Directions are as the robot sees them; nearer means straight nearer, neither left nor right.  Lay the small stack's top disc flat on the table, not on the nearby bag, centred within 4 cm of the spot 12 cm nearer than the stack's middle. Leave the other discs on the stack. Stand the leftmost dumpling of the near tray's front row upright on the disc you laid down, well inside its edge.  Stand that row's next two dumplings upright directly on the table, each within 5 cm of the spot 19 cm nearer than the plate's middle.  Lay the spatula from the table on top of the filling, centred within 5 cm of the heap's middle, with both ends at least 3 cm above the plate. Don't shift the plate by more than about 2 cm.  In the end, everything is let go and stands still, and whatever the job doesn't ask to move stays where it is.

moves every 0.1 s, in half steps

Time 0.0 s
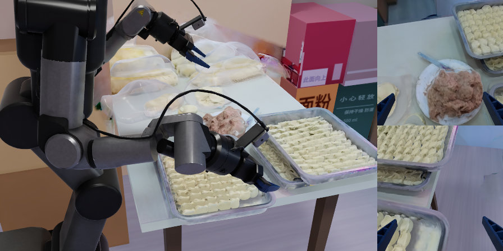C530 R547656456569559542549505413101e434617433 L513626584579560509510501401101e406619568

L503500497499502498500e500500500
L509498485498506496500e497500499
L514496472496512491500e492500497
L520492456492518486500e487502495
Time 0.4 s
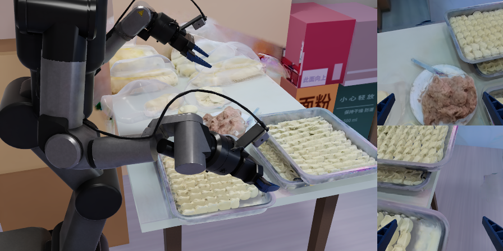C530 R547656456569559542549505413101e434617433 L516625579583556502504499400101e405619568

L523490447488520483500e486502493
L525482443486520478500e483502490
L525476441484520474500e480502489
L522468445480518469500e477500488
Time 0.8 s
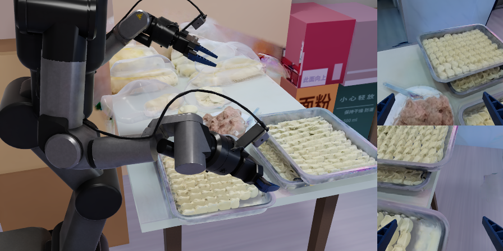C530 R547656456569559542549505413101e434617433 L521619567591539484488489401101e402619566

L518458455477512467500e476500489
L515452474474506465500e475500487
L512448493471498464500e475500487
L505450517470490465500e474498485
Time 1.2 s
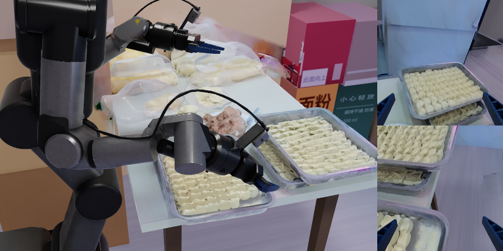C530 R547656456569559542549505413101e434617433 L524607563597509478480476405101e396619564

L500460539469482470500e472498486
L494472566467474475500e474498485
L488486584467468479500e474496485
L482504599469464483500e474496485
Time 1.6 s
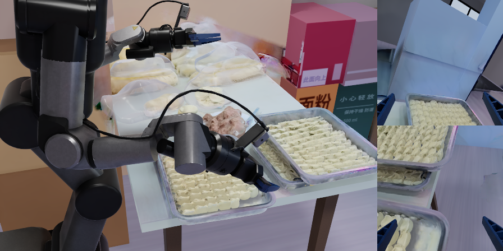C530 R547656456569559542549505413101e434617433 L523601579599487498493457410101e391619561

L474524605472462490500e477496486
L468542606471460498500e477496486
L463552599474462500500e479496487
L460560589476466504500e482496488
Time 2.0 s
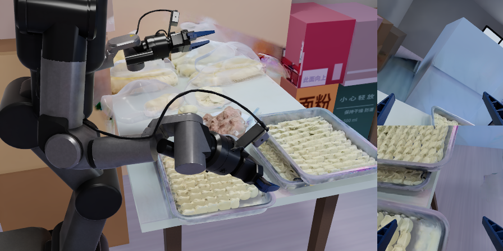C530 R547656456569559542549505413101e434617433 L516609600595487528515440422101e387618558

L458562579479468507500e484496494
L463556560486474508500e487496495
L474544540490482507500e491498493
L484526522493490505500e496498495
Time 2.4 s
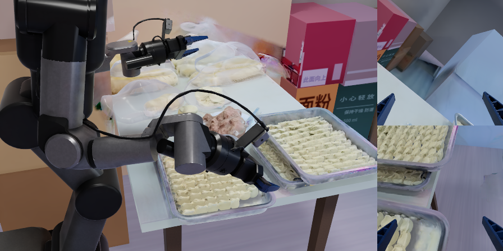C530 R547656456569559542549505413101e434617433 L510618611589494544529434431101e385617558

L494510507e499500494
hold
hold
hold
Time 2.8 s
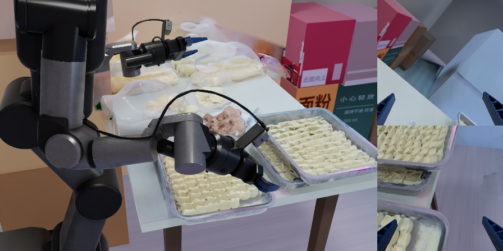C530 R547656456569559542549505413101e434617433 L509619612589496546531433432101e385617557

hold
L497498503e499500498
L496496511499494498500e502500499
L493496523497488499500e504502498
L489496529498484501500e506502499
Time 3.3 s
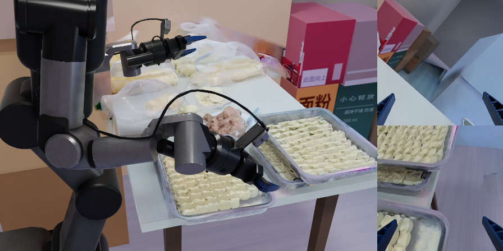C530 R547656456569559542549505413101e434617433 L508619616586496551535433435101e385617557

L486496537494480501500e506502499
L482502543493478503500e509502500
L478510545489476505500e511504500
L473522542487472510500e513504499
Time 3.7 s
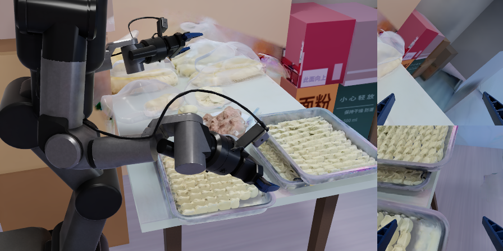C530 R547656456569559542549505413101e434617433 L503621626575502566549431447101e387618557

L470534537484472513500e514504498
L470548526479476518500e514504498
L469562514476480526500e515504500
L470572496473484529500e515504500
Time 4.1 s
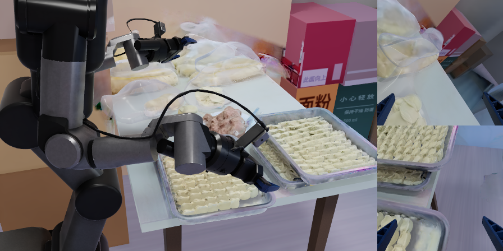C530 R547656456569559542549505413101e434617433 L495632631560525576568434468101e389618557

L473580477470490531500e517504499
L473588459466496537500e517504499
L476586441465502539500e520504500
L481582421465510539500e517504499
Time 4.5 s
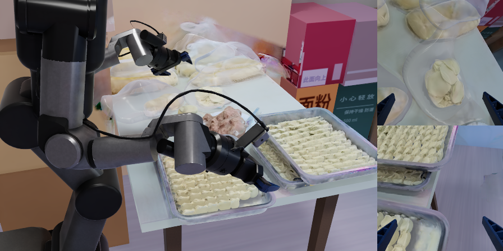C530 R547656456569559542549505413101e434617433 L488651622546558567585451484101e393619557

L481576406464518538500e514502498
L479566396463524536500e514502498
L478554390465530535500e514502498
L477542388468532531500e515502500
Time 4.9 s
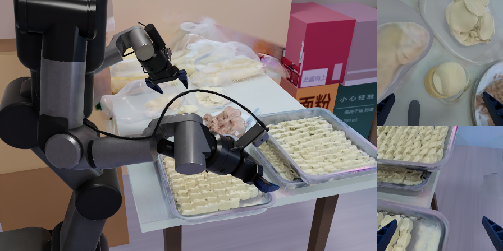C530 R547656456569559542549505413101e434617433 L483665601536584541593471477101e395620556

L477530392471534528500e514502498
L474520400472536525500e514502498
L475512408475534522500e513502499
L476504425481528517500e509502500
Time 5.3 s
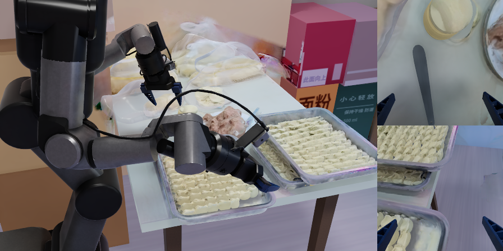C530 R547656456569559542549505413101e434617433 L476669581527595516590482460101e398620556

L481500441486524513500e506500499
L486498454489520509500e506500499
L494498472493512503500e504500500
L499498487496506502500e502500499
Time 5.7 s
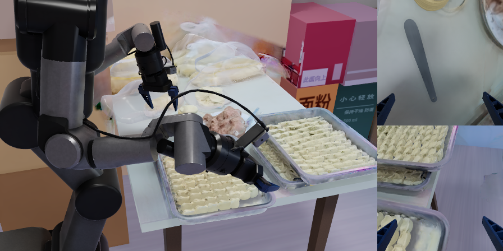C530 R547656456569559542549505413101e434617433 L474669573523597507586484451101e399620556

L500500496
hold
hold
hold
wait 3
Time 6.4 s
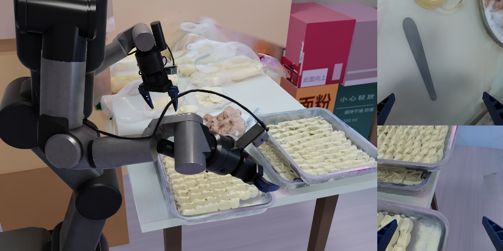C530 R547656456569559542549505413101e434617433 L474669573522597506585484450101e400620557

L497524514495484509460
L494548531490468517460
L495564535489468524460e543498543
L498572529490476528461e550496559
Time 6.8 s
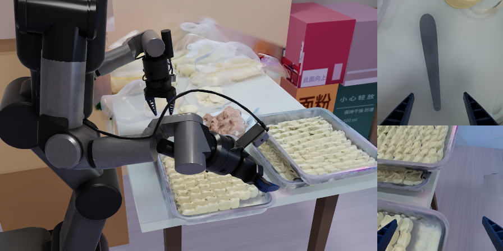C530 R547656456569559542549505413101e434617433 L473680577508600502595493469049e406620560

L499570522496488521473
L502566510496494511488
L499538507498496505500e505496522
L498510505e498496520
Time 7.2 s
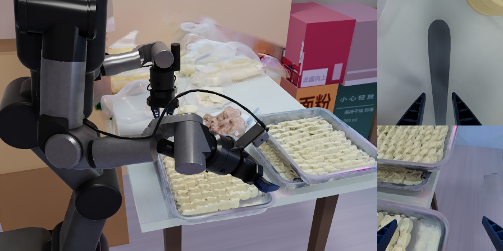C530 R547656456569559542549505413101e434617433 L472690579500600499596500474030e410619565

L502498506
hold
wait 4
L501508502e501502493
L503522503e506502480
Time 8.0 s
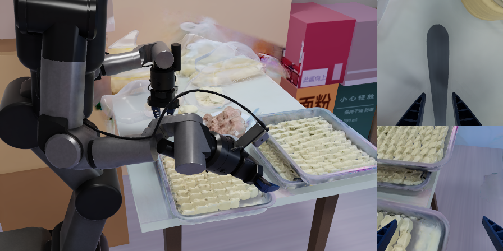C530 R547656456569559542549505413101e434617433 L473691580500600500596500473030e410619566

L502526499e507502477
L499514498e503502488
L499504498
L497502499
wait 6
L497502499500500500495
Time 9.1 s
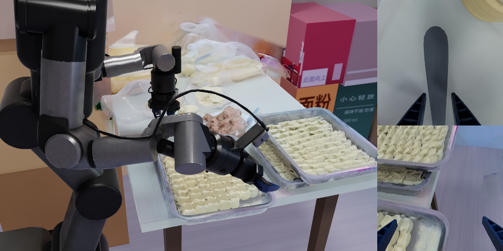C530 R547656456569559542549505413101e434617433 L473693580500600500596500473028e411620564

L497502499500500500495
L497502499500500500490
L497502499500500500490
L497502499500500500490
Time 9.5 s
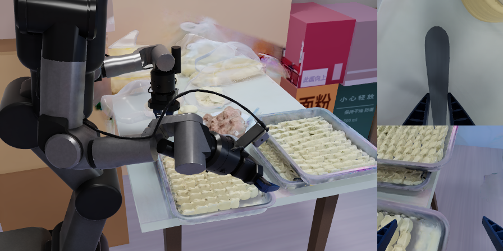C530 R547656456569559542549505413101e434617433 L473693580500600500596500473020e411620564

L497502499500500500490
L498502501500500500495
L498502501500500500495
L497502499500500500495
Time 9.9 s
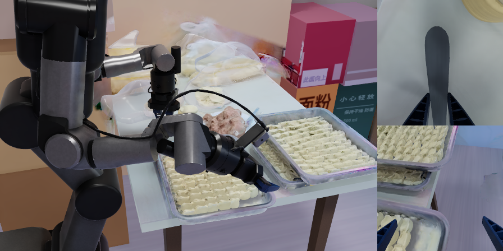C530 R547656456569559542549505413101e434617433 L473693580500600500596500473019e411620564

L497502499498500501505
hold
hold
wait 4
L499480498
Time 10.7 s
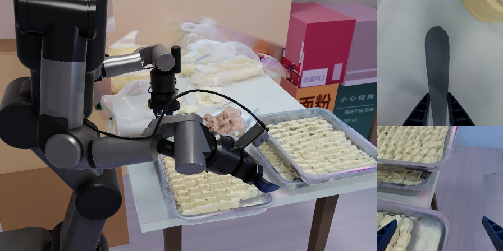C530 R547656456569559542549505413101e434617433 L473693580500600500596500473019e411620564

L499458498
L514424503505498487500
L526404504510496474500e457498527
L554406498510486467500e477496532
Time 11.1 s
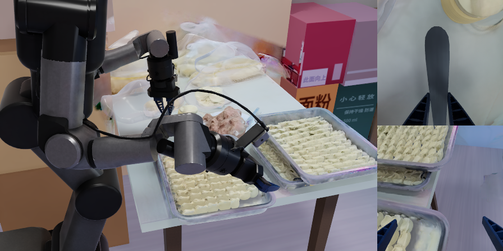C530 R547656456569559542549505413101e434617433 L477677580512599504597489477019e409619566

L578416499508482468500
L609436494501478473500
L628452492495476478500
L638472492492476486500e603476527
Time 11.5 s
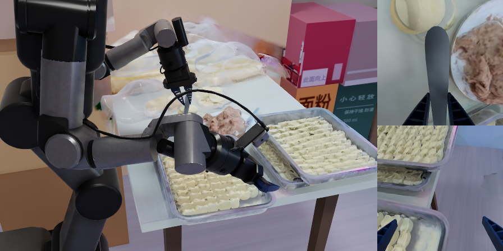C530 R547656456569559542549505413101e434617433 L499666579527596507596473494019e419618566

L643486492491478493500e614462536
L636498497494482501500
L629504492493482503500
L576500493496490500500
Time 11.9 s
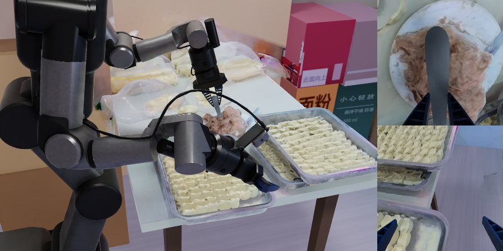C530 R547656456569559542549505413101e434617433 L523667578526596505596474509019e440609569

L524494496e518486512
Le500496515
hold
hold
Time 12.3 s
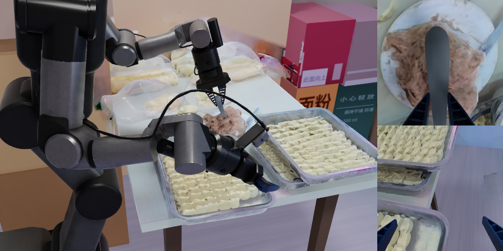C530 R547656456569559542549505413101e434617433 L526666578527596505596473509019e443607571

hold
L506502499e509494500
L523510499e522484499
L538518497499500503500e539472498
L543520494e547466497
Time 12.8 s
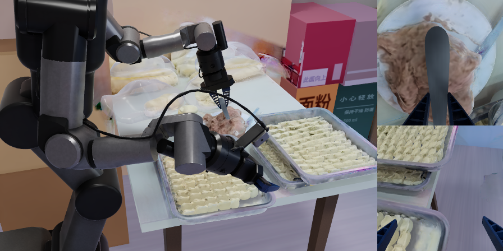C530 R547656456569559542549505413101e434617433 L531669578526596505596474510019e446605571

L541516493e541466495
L525510493e529476496
L511502495e514488496
L503500497
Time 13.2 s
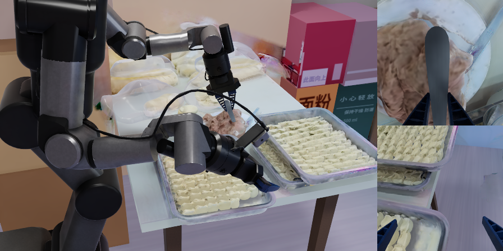C530 R547656456569559542549505413101e434617433 L535671577526596505596474510019e451601570

hold
hold
hold
L502496499498500501540
L502494499498500501540
